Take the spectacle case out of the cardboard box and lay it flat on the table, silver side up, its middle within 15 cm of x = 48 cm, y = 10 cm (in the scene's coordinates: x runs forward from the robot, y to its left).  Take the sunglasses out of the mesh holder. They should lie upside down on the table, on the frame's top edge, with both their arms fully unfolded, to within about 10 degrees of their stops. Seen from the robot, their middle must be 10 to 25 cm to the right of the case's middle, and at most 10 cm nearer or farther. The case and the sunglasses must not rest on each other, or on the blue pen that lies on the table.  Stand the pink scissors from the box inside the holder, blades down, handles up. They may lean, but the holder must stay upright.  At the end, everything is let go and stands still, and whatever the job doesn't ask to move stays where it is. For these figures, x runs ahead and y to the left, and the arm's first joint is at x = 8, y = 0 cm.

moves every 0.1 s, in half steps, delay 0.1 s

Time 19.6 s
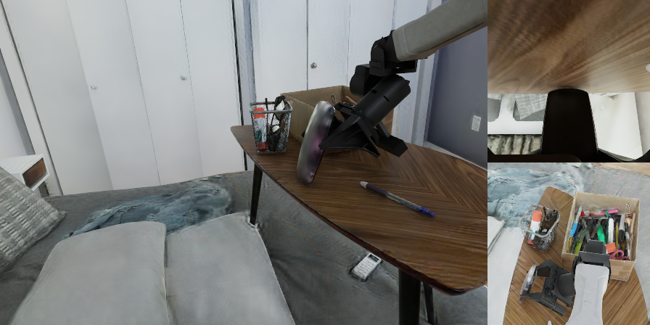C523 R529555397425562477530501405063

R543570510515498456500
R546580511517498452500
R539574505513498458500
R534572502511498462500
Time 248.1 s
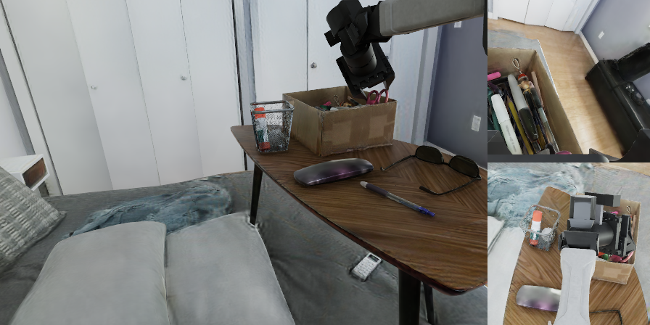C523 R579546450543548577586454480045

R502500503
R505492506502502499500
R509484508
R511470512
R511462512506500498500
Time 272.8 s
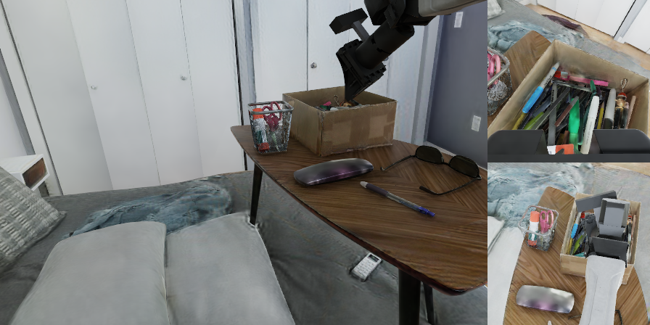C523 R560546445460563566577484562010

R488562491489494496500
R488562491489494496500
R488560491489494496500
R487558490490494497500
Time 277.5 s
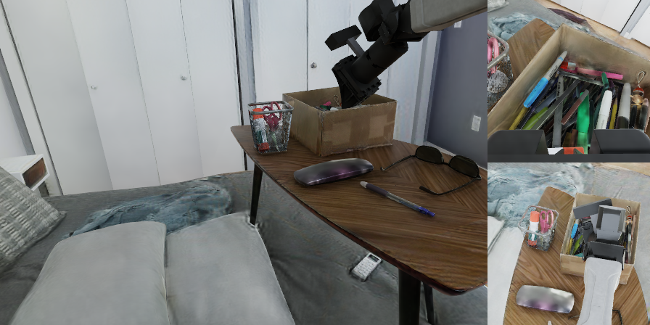C523 R559555445459566563575486564010

R510502517
R513506520
R514510522
R515512524
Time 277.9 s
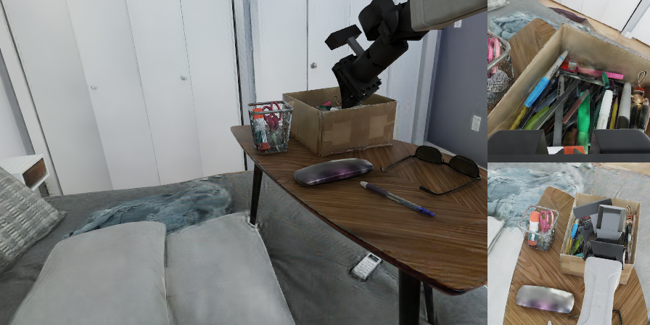C523 R559555445459566562575486565010

R517512522
R517514522
R517514522
R517518522
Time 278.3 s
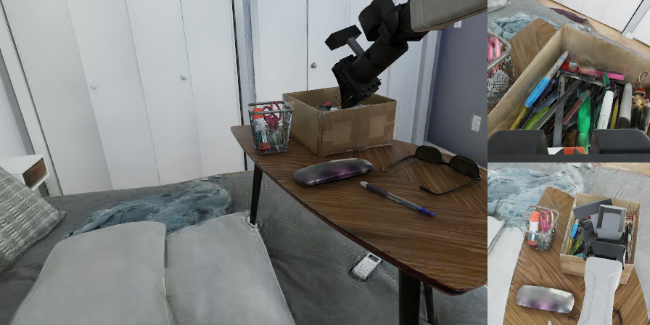C523 R558555445458566562575486565010

R500500500500500500500
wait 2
R507500502
R508500504
R505500504
R504500502
hold
R502502503
R504504502
R505504504
R508504504
R509504506
R512502509
R513502510
R514502512
R516502515
R518502517
R517502520
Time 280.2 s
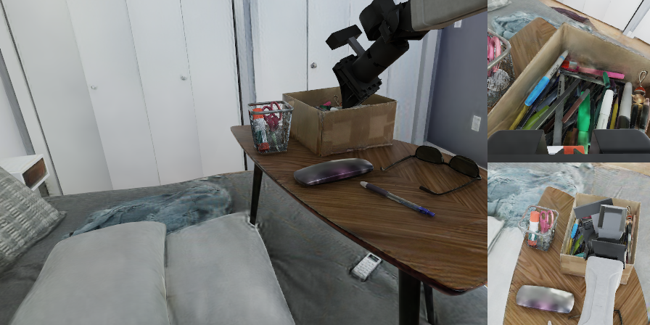C523 R559554444458567562575487565010

R516504521
R513504520
R512506519
R512506519
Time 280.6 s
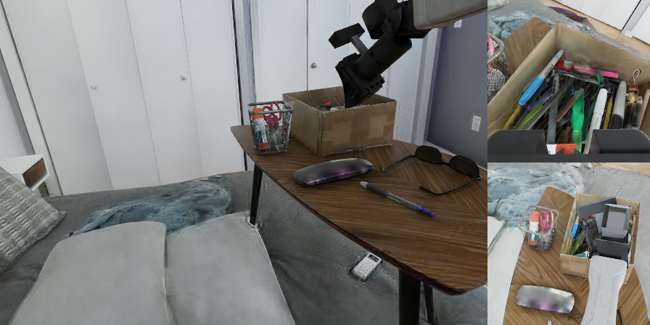C523 R561554446459567562575487565010

R512504519
R512504519
R512506519
R509506516
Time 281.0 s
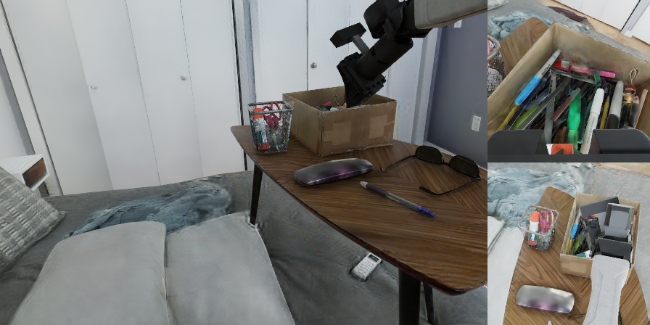C523 R562554446459567562575487565010

R506506515
R505506514
R505506514
R505506514
R505506514
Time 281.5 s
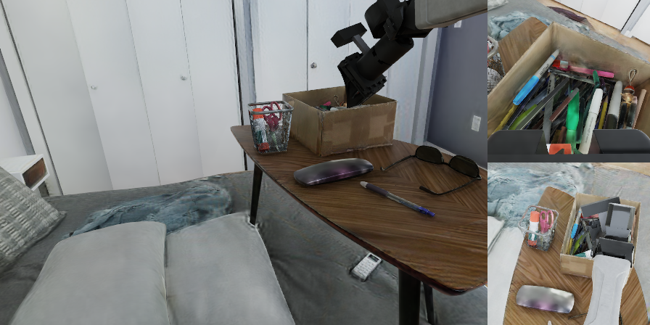C523 R562554447458567562575487565010

R506506511
R505506506
R505506504
R505504504
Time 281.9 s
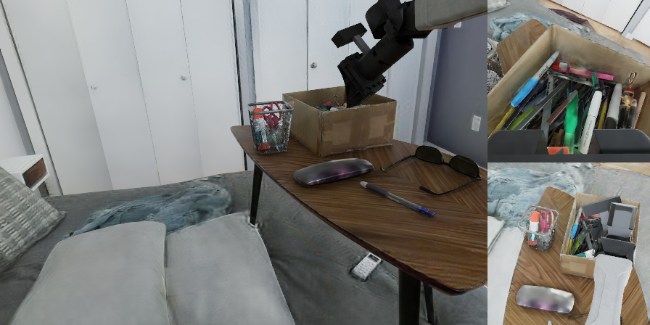C523 R562554448457566562574487566010

R505504504
R504504502
R504504502
R504504502
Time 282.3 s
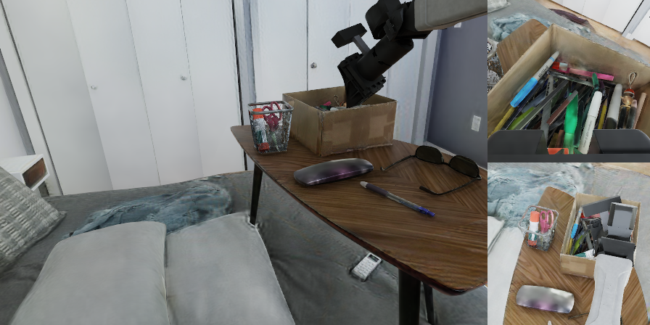C523 R562554448457566562574487566010

R504504502
R503502500
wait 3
R502494499
R500486497
R499480498
R498474497500504500500
R494476495500518500505
R487478492500532500505
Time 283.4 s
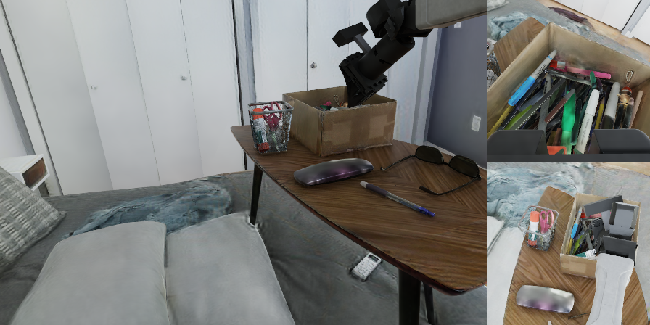C523 R564554448458567562575487565011

R482480489498544501507
R484480485498550501500
R481478482498554501507
R477478477497554502505
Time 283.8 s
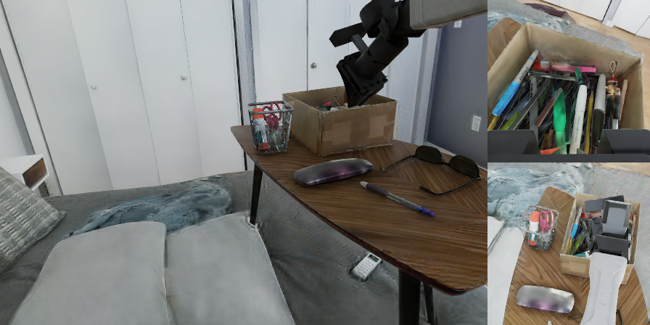C523 R565554449473568568586485549019

R475478477498554504507
R469478476499552506505
R468478484502552506507
R470480487502554506505
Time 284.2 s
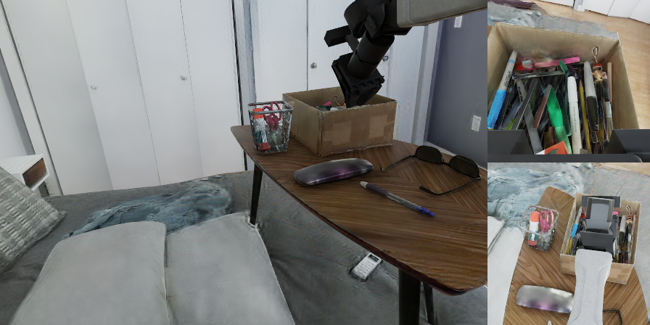C523 R564553447492570571595484526027

R474482492504550505505
R475482494506544505500
R475486497508530507500
R476488498508518507500
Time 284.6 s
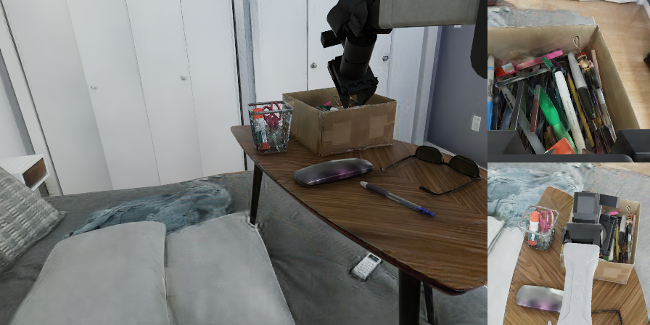C523 R563554446510572569598483503031

R478492497508508507500
R476494495505504506500
R476500491
R477494490
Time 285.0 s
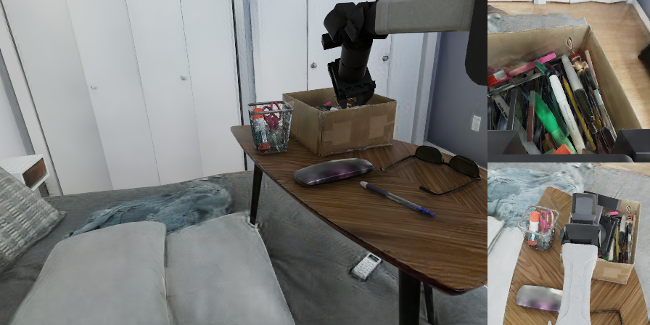C523 R563555447514570570599484497031

R477494490
R476494488
R476496488
R476496488
R478494487
R478494487
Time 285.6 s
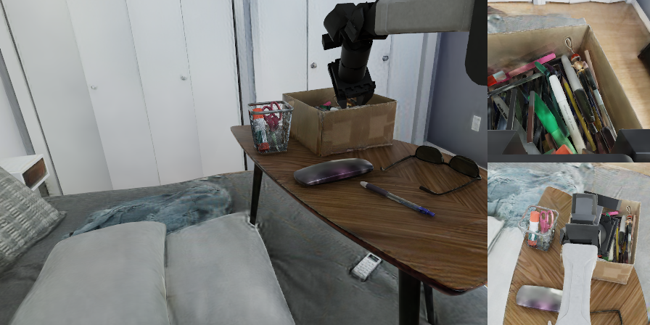C523 R563556447514570571599484496031

R480490487
R483486488
R488482491
R490482493
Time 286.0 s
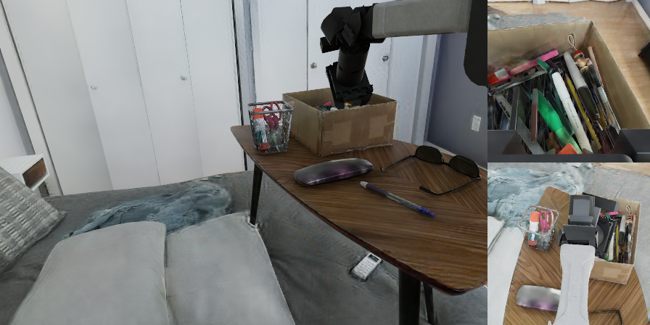C523 R562557447514570570599485496031

R490482493
R489484496
R490486497
R490492500
